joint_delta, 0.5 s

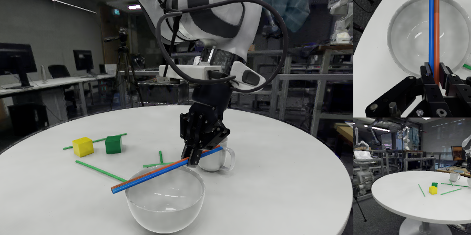R joints -43 26 9 -108 -5 111 -1, 422 -306 117, -34 20 -92, 51 86 -1, 16. Camera 76 -451 317, 86 43 -28, 44 -90 -2

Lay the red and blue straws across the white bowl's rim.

R497505498464499515492501
